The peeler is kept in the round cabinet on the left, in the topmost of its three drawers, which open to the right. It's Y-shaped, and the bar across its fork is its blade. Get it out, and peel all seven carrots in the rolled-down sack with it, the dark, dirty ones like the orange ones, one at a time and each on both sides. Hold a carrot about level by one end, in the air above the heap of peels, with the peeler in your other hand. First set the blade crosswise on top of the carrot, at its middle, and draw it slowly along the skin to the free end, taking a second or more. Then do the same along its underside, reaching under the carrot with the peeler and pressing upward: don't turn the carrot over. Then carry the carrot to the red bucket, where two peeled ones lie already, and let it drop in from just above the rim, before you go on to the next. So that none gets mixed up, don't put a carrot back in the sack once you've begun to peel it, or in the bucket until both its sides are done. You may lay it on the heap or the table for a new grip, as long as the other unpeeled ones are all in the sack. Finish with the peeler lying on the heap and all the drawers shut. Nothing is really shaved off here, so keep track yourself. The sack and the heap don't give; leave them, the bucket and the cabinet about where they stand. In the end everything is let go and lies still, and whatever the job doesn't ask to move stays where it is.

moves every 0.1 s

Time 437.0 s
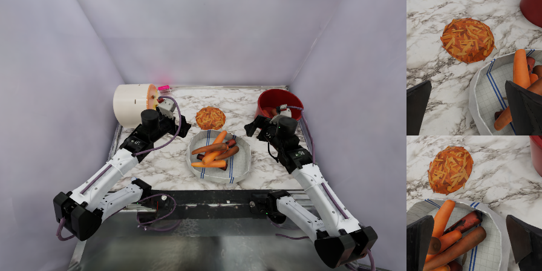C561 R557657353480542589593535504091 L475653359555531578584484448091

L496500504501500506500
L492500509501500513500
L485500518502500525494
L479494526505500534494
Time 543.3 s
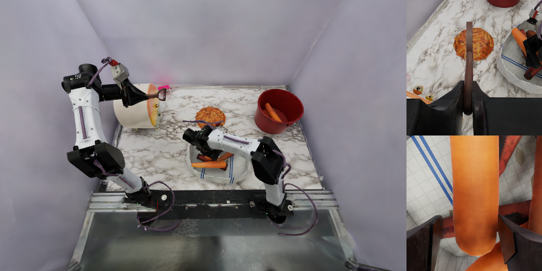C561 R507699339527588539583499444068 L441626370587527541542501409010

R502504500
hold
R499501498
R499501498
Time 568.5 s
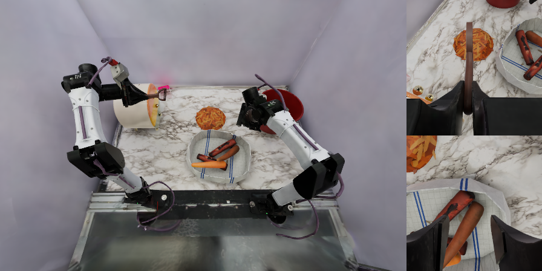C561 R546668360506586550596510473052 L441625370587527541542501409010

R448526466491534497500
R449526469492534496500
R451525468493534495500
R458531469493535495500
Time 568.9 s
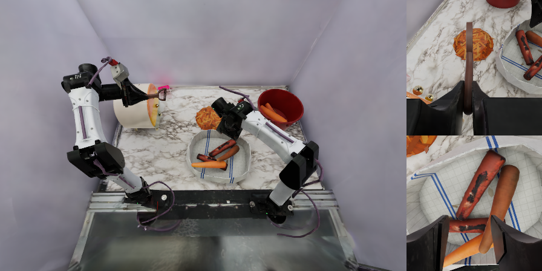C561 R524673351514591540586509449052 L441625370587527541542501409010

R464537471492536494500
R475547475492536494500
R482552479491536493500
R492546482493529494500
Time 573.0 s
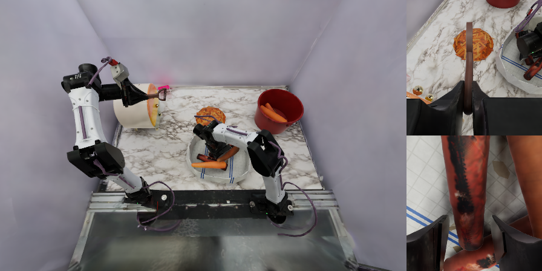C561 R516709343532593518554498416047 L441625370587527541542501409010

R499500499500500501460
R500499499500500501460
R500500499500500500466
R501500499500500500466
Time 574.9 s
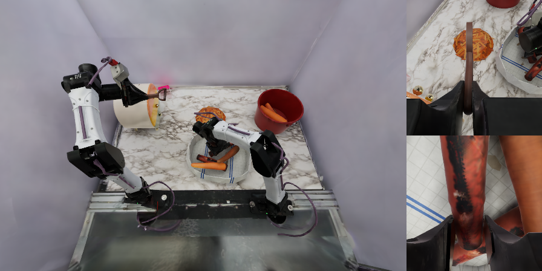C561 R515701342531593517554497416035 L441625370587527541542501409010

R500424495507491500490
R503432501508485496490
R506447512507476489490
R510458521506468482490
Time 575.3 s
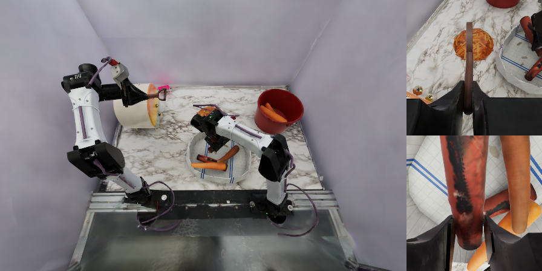C561 R514685342528593524564500424035 L441625370587527541542501409010

R511463527506462477490
R512470532505459472490
R513476533504458469490
R513475534504457468490
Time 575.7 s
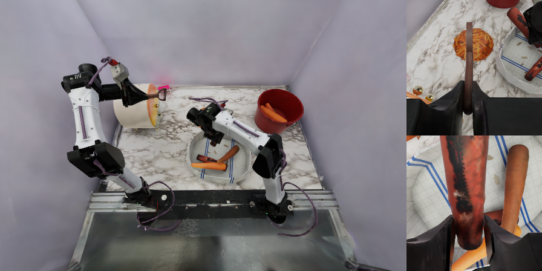C561 R514679349534587536586487451035 L441625370587527541542501409010

R512471535505457469490
R511468536506457469490
R509466538504459470490
R505467541502461470490
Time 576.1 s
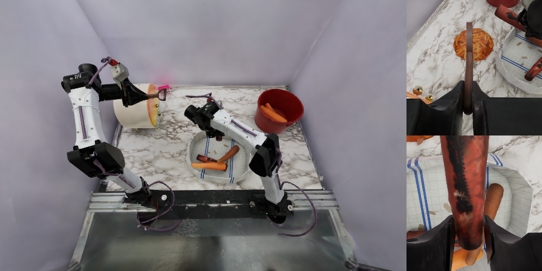C561 R518675356537580548592463489035 L441625370587527541542501409010

R502467544501462472490
R504468543501463472490
R507467542502463473490
R507465545505463475490
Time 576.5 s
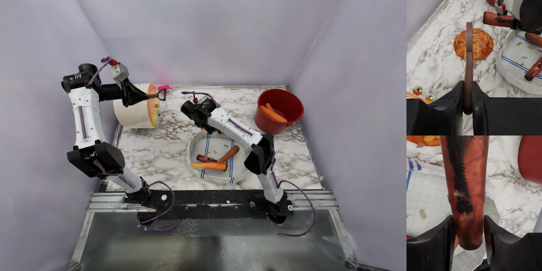C561 R517671363535575556578444527035 L441625370587527541542501409010

R505464549511463480490
R505463550516463484490
R503454551523462491490
R498441556531461499490
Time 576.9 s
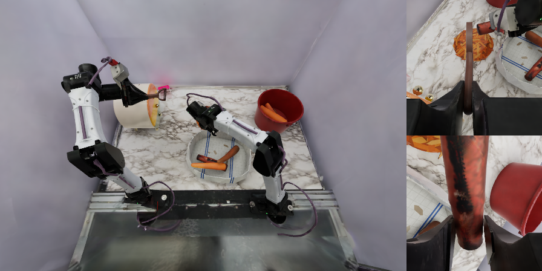C561 R522675370529572563552433553035 L441625370587527541542501409010

R491435560535461505490 L507501503505501504491
R486435562537460508490 L514501505510503508491
R481436563538459509490 L528503508519505515491
R479437561538458510490 L539505511526508521491
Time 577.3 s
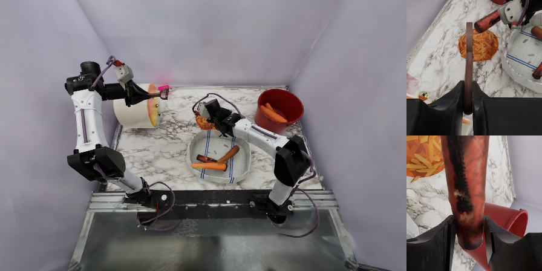C561 R526673383498560580528424558035 L446625370587529540538513408010

R478432559538457510490 L544506516532508525491
R477425557539456511490 L542504523536507526491
R477418554541455512490 L538507529537505527491
R477415549542454512490 L537508532538505528491
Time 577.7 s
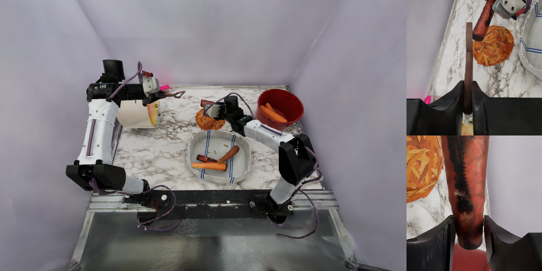C561 R527672397466547581511416554035 L462626372584537539519546413010

R476416545542453511490 L537507533539505528491
R475422542541452509490 L537506532540505528491
R475433538538453507490 L537504531541505528491
R475435534536455506490 L537503531542505528491
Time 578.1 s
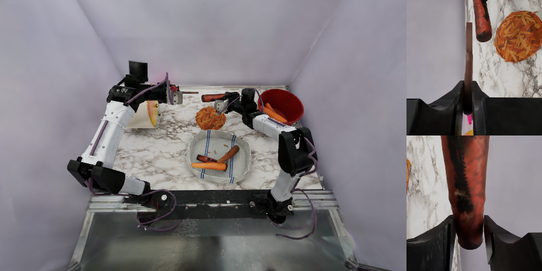C561 R527667410434529569500408539035 L476628377579545543495574432010

R477432524534462506490 L536501530541504527491
R478429514532469506490 L534503531540504526491
R480435505527478506490 L525504529532502521491
R484442501522485505490 L518506527525500517491
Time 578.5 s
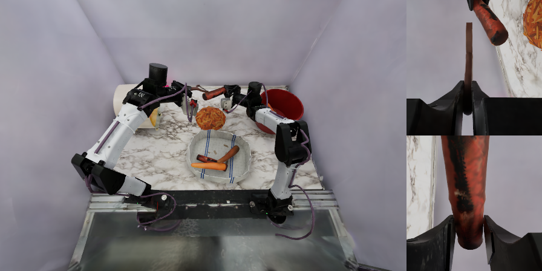C561 R524662415418518555497403526035 L487628381573547551472587459010

R487450501518491504490 L508505523517498511491
R490454502516494504490 L505504517512498507491
R492455504515496504490 L504504513508498504491
R494456505515496504490 L504506511506499503491
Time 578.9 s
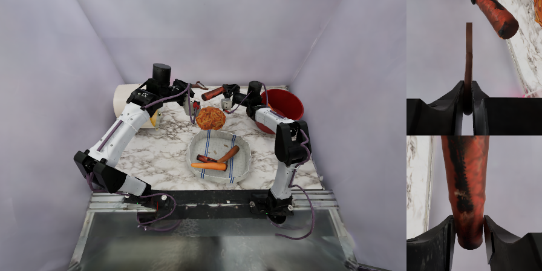C561 R523659414416515552496403522035 L487627384569546555467588467010

R495458505514497504490 L505507509504499502491
R497469503511498503490 L505507509504499502491
R499483502507499502490 L505506508503499501491
R500495501 L504503506
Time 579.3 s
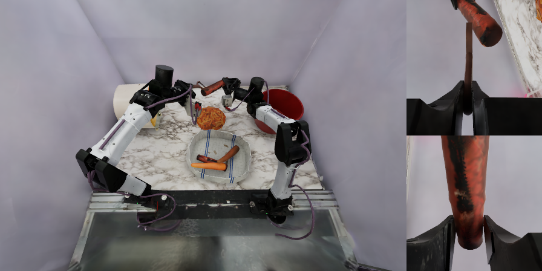C561 R521649415414506550499401511035 L488629385568547556465588469010

L502499504
R501502501 L500497501
R501504501 L500497500
R501505501
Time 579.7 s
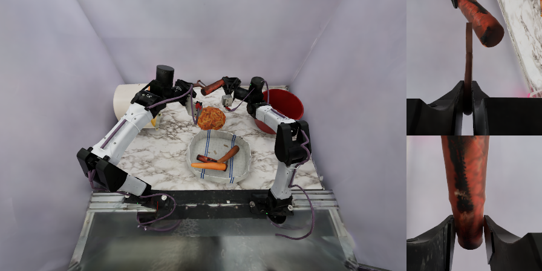C561 R521649415413505550499400509035 L488629386568545558466589470010

R501505501
R501504501
R501504501
R501503501
R501503500
R501503500
R501502500
R500502500
R500502500
R500502500
R501502500 L517501508
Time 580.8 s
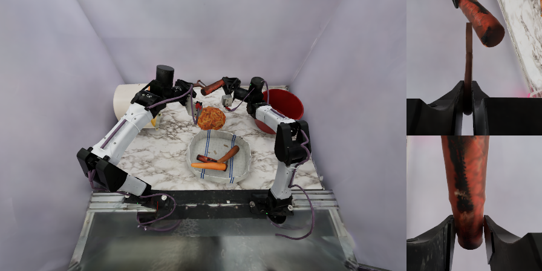C561 R521649415413505550500400510035 L488629386568545558466589470010

R500502500 L533501517
R500502500 L545503524
R500502500 L547502529
R501502500 L528505522501496499491
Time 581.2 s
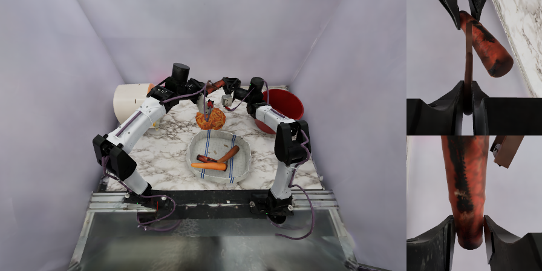C561 R522650416414506551499401511035 L501633392569548554462588470010

L513508515502496498491
R499497498 L502512509502496498491
R498496498 L499517506501496498491
R498495498 L495515502500497498491
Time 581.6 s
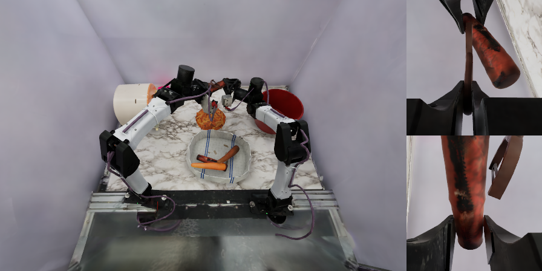C561 R523652417415508552499401514035 L504636395569545556464589472010

R497492497503498501490 L491512498499497499491
R497490496503498501490 L486508494498497500491
R497489496503498501490 L483507490497497501491
R498490497503499501490 L481506488496497501491
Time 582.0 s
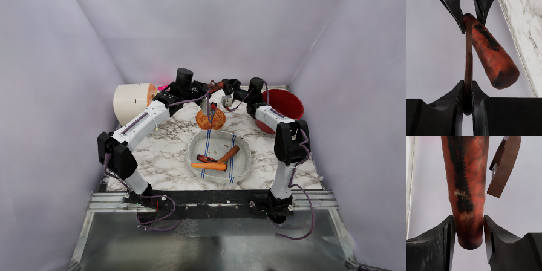C561 R521652415413508549499401514035 L503636393570543557465590474010

R500491499503501500490 L479506486496497501491
R502492501503502500490 L477507486496497501491
R504494502501503500490 L476508487495498502491
R505495503501503500490 L475508487495498502491
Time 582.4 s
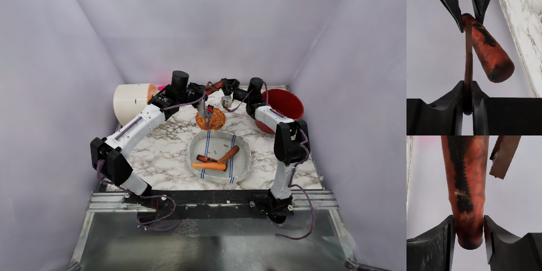C561 R520651415412506548499401511035 L500635390570542558466591475010

R505496503501503500490 L475508488495498502491
R504497501 L476509487495498502491
R503498501 L476508486495498502491
R502498500 L476508486495498502491
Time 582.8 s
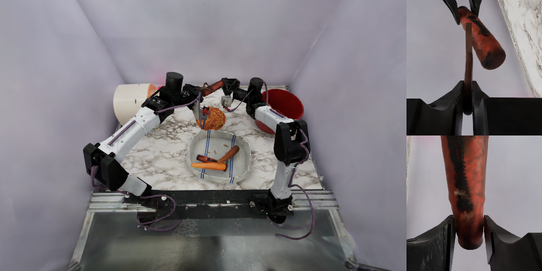C561 R521651416413506550499401511035 L495634386569543558466590475010

R501498499 L477507486495499502491
R500498498 L476507485495499501491
R500498498 L476507484495499501491
L473506481495499501491
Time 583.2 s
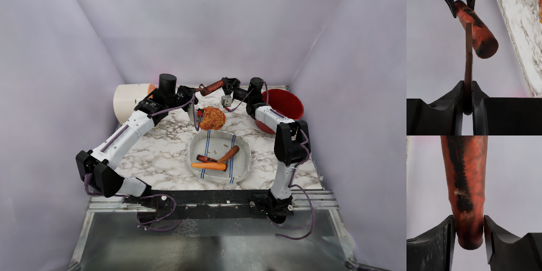C561 R521650415414506550499401510035 L490633383569542558466591474010

L471505479495499502491
L469508476498499498491
R499502500 L469510473502500494491
R499504500498500501490 L475521475509501486491
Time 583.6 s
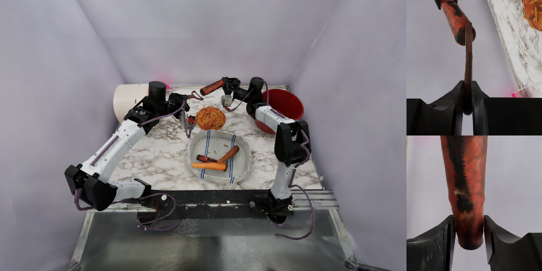C561 R521649415414505550500401510035 L480638375569544558468590471010

R499504500497500501490 L483522483517501479491
R499505500497500502490 L493527493523501473491
R499505500497500503490 L500525503526501470491
R499506500497500503490 L513510516527500470491
